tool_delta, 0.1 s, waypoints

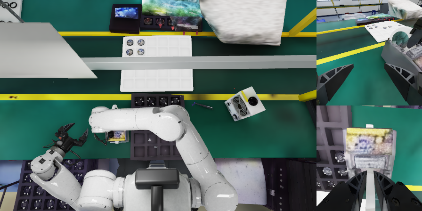R -240 980 135, -2 100 9, -100 -1 -6, 14. L -425 968 101, 28 59 75, 93 2 -37, 90. Camera 1113, 0 97 23, 100 0 0

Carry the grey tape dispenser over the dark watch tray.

R495497502500501502486
